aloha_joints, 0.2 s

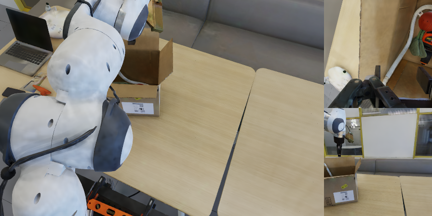R joints -10 19 26 -96 11 135 -112, 707 223 413, 31 35 -88, -79 -42 -44, 55. Camera 85 -210 1043, 48 23 -85, 42 -91 0
[-0.167, 0.325, 0.462, -1.672, 0.190, 2.361, -1.962, 0.65]

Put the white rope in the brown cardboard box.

[-0.167, 0.334, 0.463, -1.664, 0.190, 2.360, -1.964, 0.65]
